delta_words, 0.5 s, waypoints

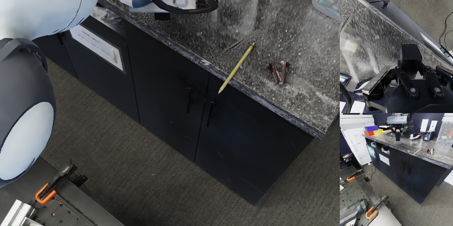R -16 635 655, 3 93 36, -100 2 3, 40. Camera 733, 0 88 47, 100 0 0

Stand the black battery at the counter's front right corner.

R right 184 up 11 near 109 tipnear 1 cw 23 tipleft 1 close 40
